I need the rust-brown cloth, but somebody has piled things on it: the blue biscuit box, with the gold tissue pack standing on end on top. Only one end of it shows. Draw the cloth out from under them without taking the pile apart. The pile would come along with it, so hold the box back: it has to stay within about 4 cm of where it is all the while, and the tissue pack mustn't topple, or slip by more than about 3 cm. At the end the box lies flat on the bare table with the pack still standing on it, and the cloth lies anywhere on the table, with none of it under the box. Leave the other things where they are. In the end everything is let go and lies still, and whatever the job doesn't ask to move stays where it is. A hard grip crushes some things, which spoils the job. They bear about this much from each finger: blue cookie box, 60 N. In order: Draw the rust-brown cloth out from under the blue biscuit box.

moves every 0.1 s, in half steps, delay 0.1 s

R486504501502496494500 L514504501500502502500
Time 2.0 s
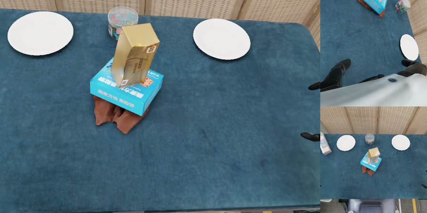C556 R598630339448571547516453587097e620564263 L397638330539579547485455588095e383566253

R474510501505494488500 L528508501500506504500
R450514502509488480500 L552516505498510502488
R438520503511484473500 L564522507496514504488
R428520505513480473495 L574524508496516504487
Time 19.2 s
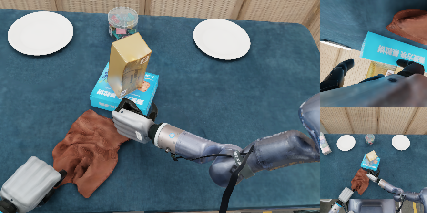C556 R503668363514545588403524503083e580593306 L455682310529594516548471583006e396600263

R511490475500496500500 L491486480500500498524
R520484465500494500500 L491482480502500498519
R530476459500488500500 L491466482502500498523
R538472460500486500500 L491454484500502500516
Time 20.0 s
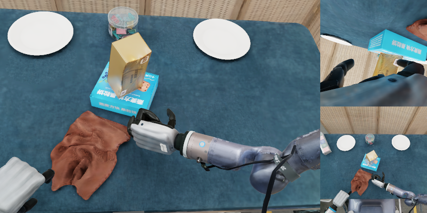C556 R513659351502546589403524490083e592581305 L449667305529594516547471583039e389588262

R527486485500490500500 L494462502
R525486487502490498500 L496464504
R519488489500492500500 L496472502
R512492491500494500500 L498476502
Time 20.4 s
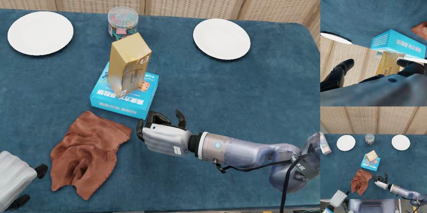C556 R518656349497546589404524484083e594577305 L448661304529594516547471583039e387583262

R508494496 L500482502
R506496496500496498500 L502484504
R506496496 L500484502
R508496496500496500500 L500482502
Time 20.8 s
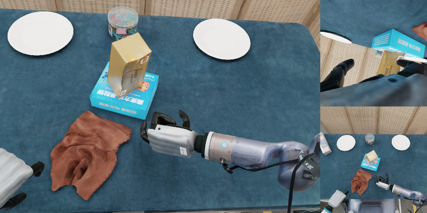C556 R520655348495545589405524482083e595574305 L447659305529594516547471583039e386580263

R508496494 L500482502
R506498496500496500500 L502486504
L504490504
L504494502
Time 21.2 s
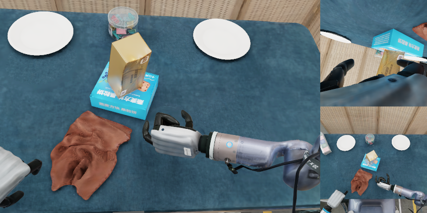C556 R521654347493546589405523480083e595573305 L446657305529594516547471583039e386578263

L504496502
L504496502
L504496502
L504498500
L502498500
hold
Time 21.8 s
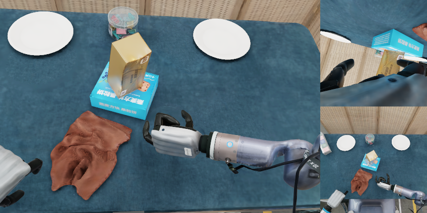C556 R521654347493546589405524480083e595573306 L447656305529594516548471583039e385578263

hold
hold
hold
hold
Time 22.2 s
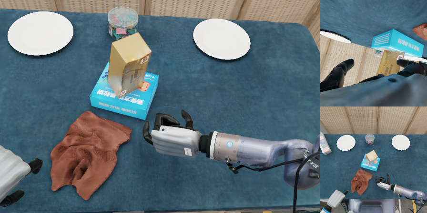C556 R521654347493546589405524480083e595573306 L447656305529594516548471583039e385578263

hold
hold
hold
hold
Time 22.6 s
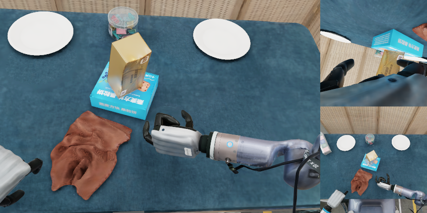C556 R521654347493546589405524480083e595573306 L447656305529594516548471583039e385578263

hold
hold
hold
hold
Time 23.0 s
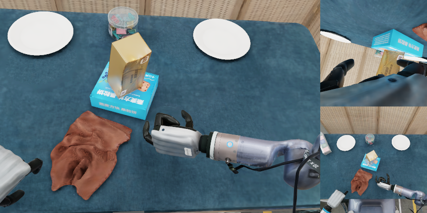C556 R521654347493546589405524480083e595573306 L447656305529594516548471583039e385578263

done
